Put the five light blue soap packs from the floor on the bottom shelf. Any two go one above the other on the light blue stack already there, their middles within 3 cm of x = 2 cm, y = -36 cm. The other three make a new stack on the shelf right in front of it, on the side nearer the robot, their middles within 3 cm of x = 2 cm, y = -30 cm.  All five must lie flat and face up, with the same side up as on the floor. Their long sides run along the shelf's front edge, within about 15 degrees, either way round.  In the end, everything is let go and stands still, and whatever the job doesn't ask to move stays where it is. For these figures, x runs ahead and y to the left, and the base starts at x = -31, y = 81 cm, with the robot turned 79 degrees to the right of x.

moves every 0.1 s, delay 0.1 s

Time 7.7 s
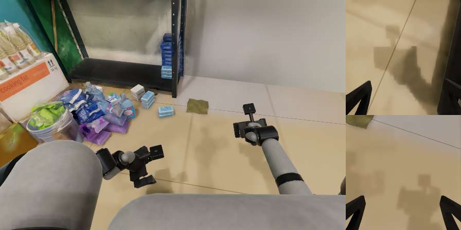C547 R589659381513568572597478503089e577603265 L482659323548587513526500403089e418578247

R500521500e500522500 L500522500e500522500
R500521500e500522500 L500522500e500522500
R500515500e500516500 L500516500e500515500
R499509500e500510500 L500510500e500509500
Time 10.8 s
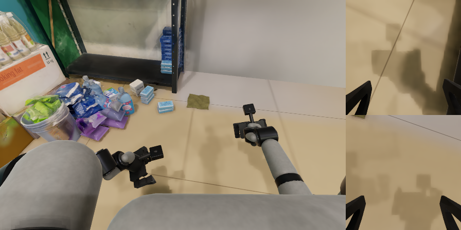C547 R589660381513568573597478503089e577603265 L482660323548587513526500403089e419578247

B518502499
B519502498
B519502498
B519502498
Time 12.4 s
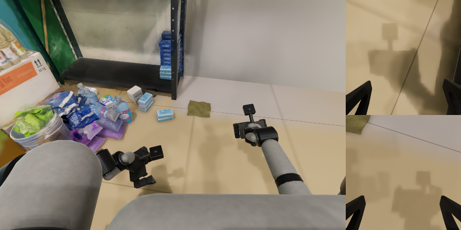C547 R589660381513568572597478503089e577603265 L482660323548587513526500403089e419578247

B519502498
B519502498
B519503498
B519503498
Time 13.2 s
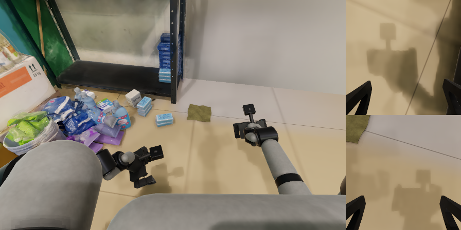C547 R589660381513568573597478503089e577603265 L482660323548587513526500403089e419578247

B519503498
B519503498
B519503498
B519502498
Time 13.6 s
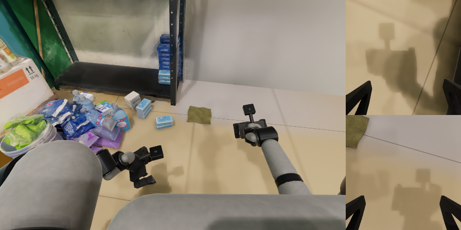C547 R589660381513568573597478503089e577603265 L482660323548587513526500403089e419578247

B519502498
B519502498
B519502498
B519503498
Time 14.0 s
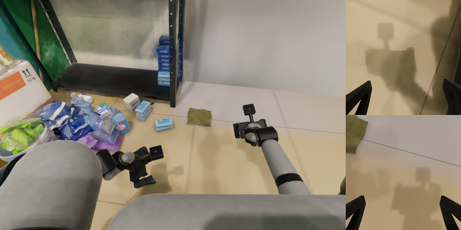C547 R589660381513568573597478503089e577603265 L482660323548587513526500403089e419578247

B519503499
B519503499
B519502498
B518502498
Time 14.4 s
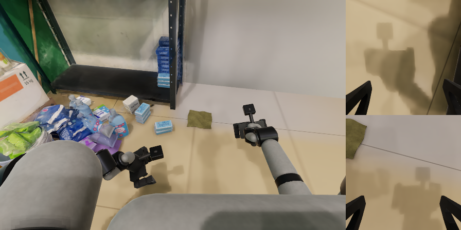C547 R589660381513568572597478503089e577603265 L482660323548587513526500403089e419578247

B518502498
B518503498
B519503498
B519503498
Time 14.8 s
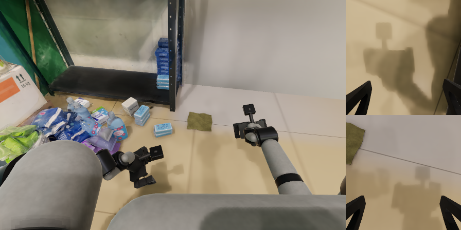C547 R589660381513568572597478503089e577603265 L482660323548587513526500403089e419578247

B519502498
B519502498
B519502499
B519502499
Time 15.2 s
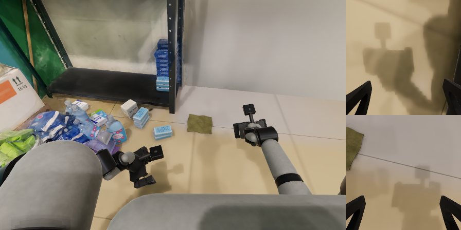C547 R589660381513568572597478503089e577603265 L482660323548587513526500403089e419578247

B519503498
B519503498
B519503498
B519502498
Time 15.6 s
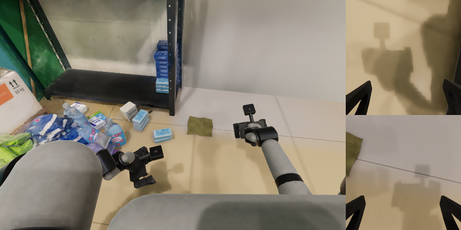C547 R589660381513568572597478503089e577603265 L482660323548587513526500403089e419578247

B518502498
B518502498
B518502498
B519503498
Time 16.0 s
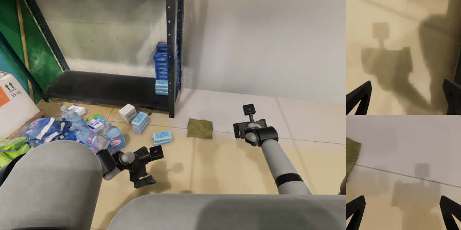C547 R589660381513568572597478503089e577603265 L482660323548587513526500403089e419578247

B519503499
B519503499
B519502498
B519502498
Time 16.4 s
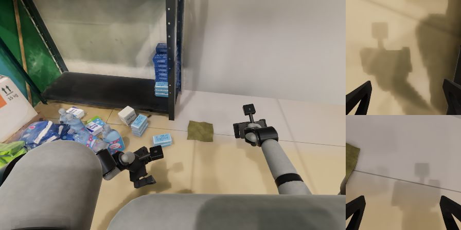C547 R589660381513568572597478503089e577603265 L482660323548587513526500403089e419578247

B519502498
B519502498
B519503498
B518503498
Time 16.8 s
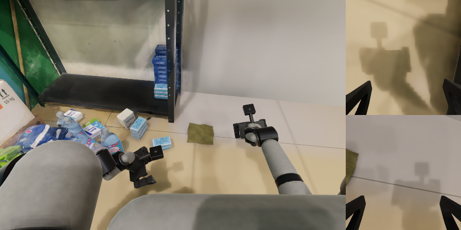C547 R589660381513568572597478503089e577603265 L482660323548587513526500403089e419578247

B518503498
B519503498
B519502498
B519502499
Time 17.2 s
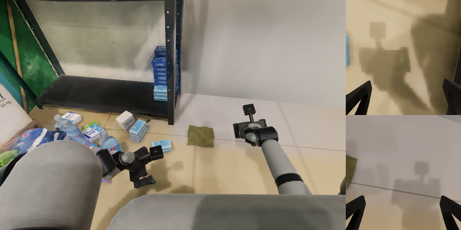C547 R589660381513568572597478503089e577603265 L482660323548587513526500403089e419578247

B519502499
B519502498
B519502498
B519503498
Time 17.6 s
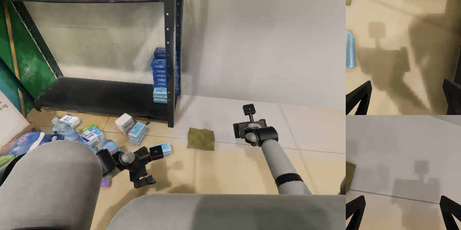C547 R589660381513568572597478503089e577603265 L482660323548587513526500403089e419578247

B519503498
B518503498
B518503498
B518502498
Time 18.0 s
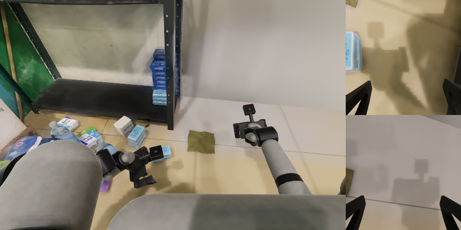C547 R589660381513568572597478503089e577603265 L482660323548587513526500403089e419578247

B519502498
B519502498
B519502499
B519502499
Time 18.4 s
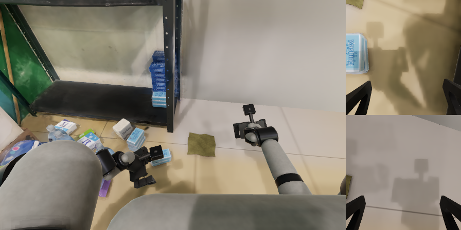C547 R589660381513568572597478503089e577603265 L482660323548587513526500403089e419578247

B519502498
B519503498
B519503498
B519503498
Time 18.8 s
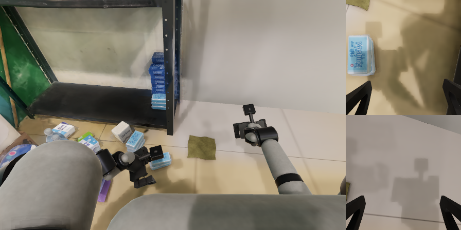C547 R589660381513568572597478503089e577603265 L482660323548587513526500403089e419578247

B519502498
B519502498
B518502498
B518502498
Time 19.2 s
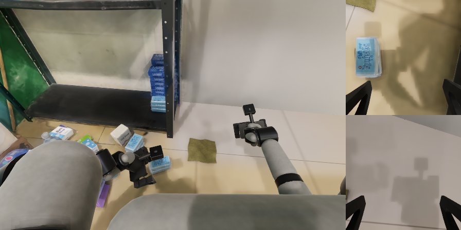C547 R589660381513568572597478503089e577603265 L482660323548587513526500403089e419578247

B518502498
B519502499
B519503499
B519503498
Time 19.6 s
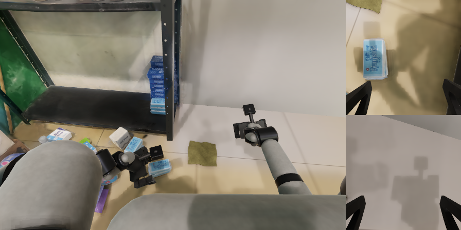C547 R589660381513568572597478503089e577603265 L482660323548587513526500403089e419578247

B519503498
B519502498
B519502498
B519502498
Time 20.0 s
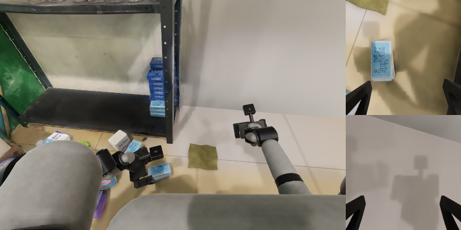C547 R589660381513568572597478503089e577603265 L482660323548587513526500403089e419578247

B519502498
B519502498
B518502498
B518502498
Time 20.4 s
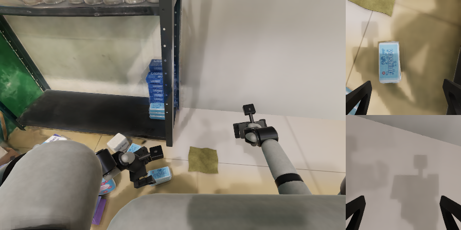C547 R589660381513568572597478503089e577603265 L482660323548587513526500403089e419578247

B518502499
B519502498
B514502499
B509501499
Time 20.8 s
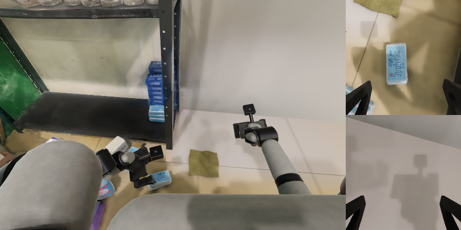C547 R589660381513568572597478503089e577603265 L482660323548587513526500403089e419578247

hold
hold
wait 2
R500508500e500508500 L501508500e500508500
R500515500e500515501 L501515500e500515500
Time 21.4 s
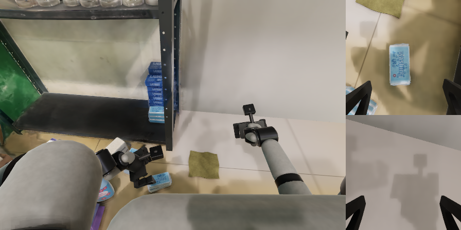C547 R589660381513568572597478503089e577603265 L482660323548587513526500403089e419579247

R500520500e500520501 L500520499e500520500
R500522500e500521500 L500522499e500522499
R500522500e500522500 L500522500e500522500
R500523500e500522500 L500522499e500522500
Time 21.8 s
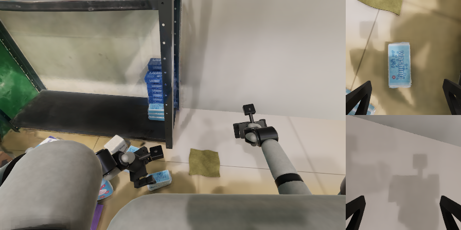C547 R589660381513568573597478503089e577603265 L482660323548587513526500403089e419579247

R500523500e500522500 L500522500e500522500
R500523500e500522500 L500522499e500522500
R500516500e500516500 L500515500e500515500
R500510500e500509500 L500510500e500509500
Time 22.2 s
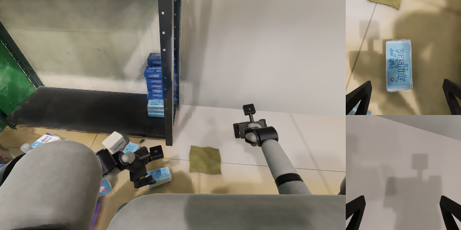C547 R589660381513568573597478503089e577603265 L482660323548587513526500403089e419578247

R500506500e500505500 L500505500e500505500
R500505500e500505500 L500505499e500504500
R500504500e500505500 L500504499e499504500
R500504500e501506500 L500505499e499505500
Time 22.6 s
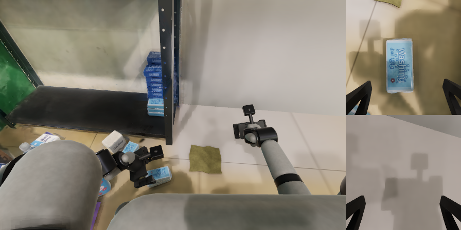C547 R589661381513568572597478503089e577603265 L482661323548587514526501403089e419579247

R501505500e501507500 L500505499e499505500
R501505500e501507500 L501505499e499505500
R500505500e501505500 L501503499e499504500
R500504500e501505500 L501503498e499504500
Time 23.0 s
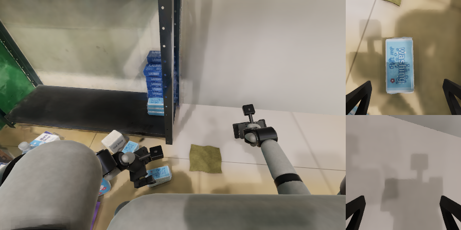C547 R589661381513568573597478503089e577603265 L482661323548587514526501403089e419579247

R501504500e501506499 L501504499e499504500
R500503500e501507499 L500504499e498505500
R500504500e501507499 L500505499e499505500
R501505500e501505500 L501503498e499504500
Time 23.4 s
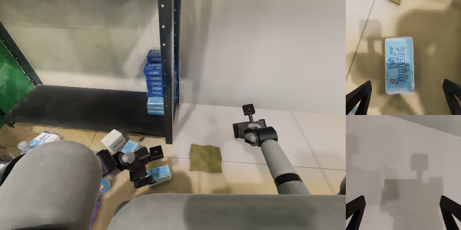C547 R588660381513567573597478503089e577603265 L482661323548587514526501403089e419579247

R501505500e501505500 L501503499e499504500
R501505499e501506499 L501504498e499504500
R500504500e501507499 L501504499e498505500
R500504500e501506500 L500504500e499505500
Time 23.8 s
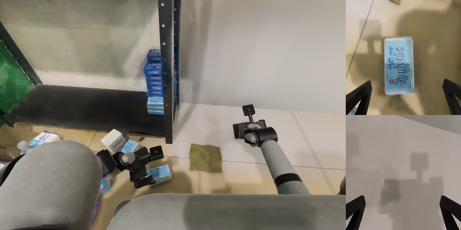C547 R589661381513568573597478503089e577603265 L482661323548587513526501403089e419579247

R500504500e501504500 Le499503500
R501502500e501503500 Le499501500
R501503499e501503499 Le499501500
R501502499e501503499 Le499501500
R501502499e501503499 Le499501500
R501502499
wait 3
L504508505
L508516510
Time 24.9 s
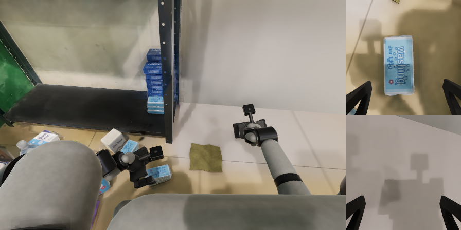C547 R589660381513568573597478503089e577603265 L482661323548587513526500403089e420580247

L508524510500500499493
L507526510500500499493
L504527506
L504525503
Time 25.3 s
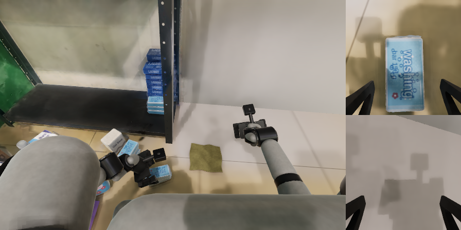C547 R589660381513568573597478503089e577603265 L484671326548587512526499404082e425586249

L502522501
L501521501
L502517501
L502514501
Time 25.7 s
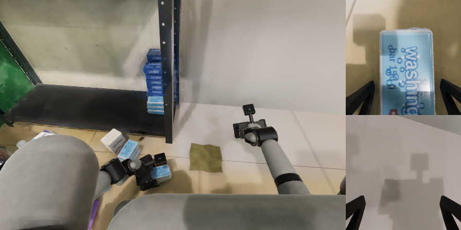C547 R589660381513568573597478503089e577603265 L484680326549587512526498404082e430591250

L502507502
L501503502
L501501502
hold
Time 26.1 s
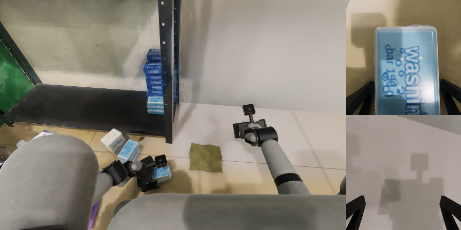C547 R589660381513568573597478503089e577603265 L485682326549586512526498404082e431592250

hold
L500501501501500500460
L500501501501500500460
L499501500501500500460
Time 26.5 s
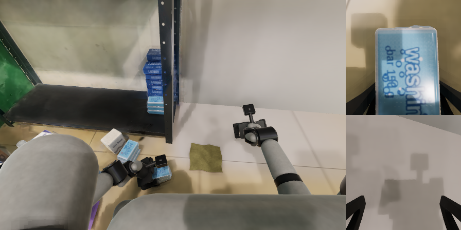C547 R589660381513568573597478503089e577603265 L485682327549586512526499403060e431592250

L499501500500500500460
L500501500500500500460
L500501500500500500460
hold
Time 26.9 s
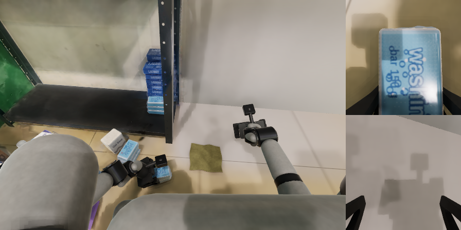C547 R589660381513568573597478503089e577603265 L485682327549586512526499403052e431592250

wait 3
L498488503501501500490
L497475507
L493464522503505500490
L489459537505508500490
L483455550508511500490
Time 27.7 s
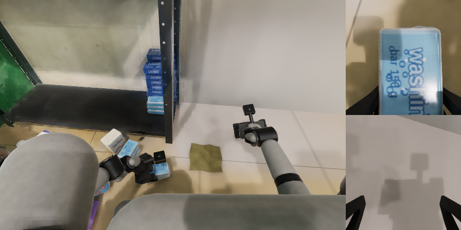C547 R589660381513568573597478503089e577603265 L482675330548587511521501402052e428588252

L483455553509512499490
L482460550508512500490
L484463547508512500490
L487466543507510500490
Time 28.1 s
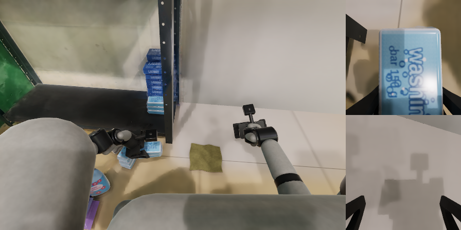C547 R589660381513568573597478503089e577603265 L475660348550586511504511401052e426582261

L488469541507508500490
L490474535505507500490
L493476531504505500490
L496479526504504499490
